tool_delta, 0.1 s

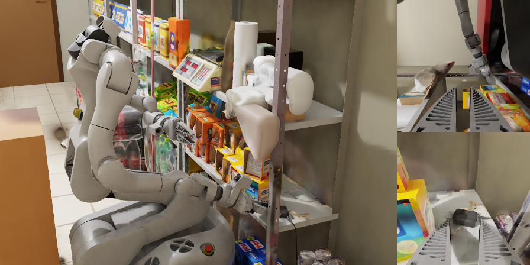R 282 889 1571, 87 43 24, 27 0 -96, 65. L -32 695 1837, 56 0 -83, 1 100 0, 30. Camera 915, 0 34 94, 100 0 0

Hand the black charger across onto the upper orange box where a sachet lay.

R504499519500501500499 L500500500500500500501
